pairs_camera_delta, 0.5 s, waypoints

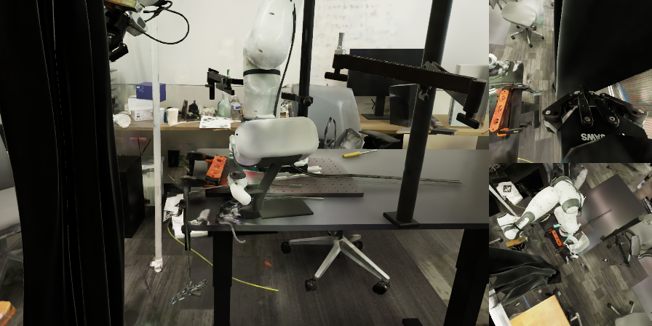R -403 -264 1062, -23 91 -36, -97 -24 -1, 0. Camera 435, 0 -95 -32

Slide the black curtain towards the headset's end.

position x=+9 y=+64 z=-145 rotation rx=-7.0 ry=+5.6 rz=-8.1 grip=+1
